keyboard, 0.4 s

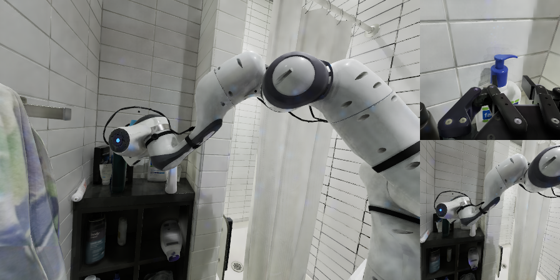R -233 126 767, 5 19 98, 100 0 -5, 46. Camera 583, 1 7 100, 99 -10 0

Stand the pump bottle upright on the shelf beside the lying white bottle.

> f2 w13 x1
